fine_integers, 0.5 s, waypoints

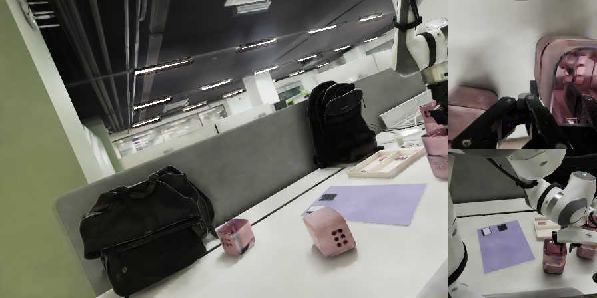R 360 -295 137, 0 4 -100, 9 100 4, 30. Camera -83 600 399, 95 -30 -7, -31 -88 -36
36037,-29545,13697,1354,31348,660,2999

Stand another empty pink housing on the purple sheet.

36260,-29342,17528,1197,31348,661,3004
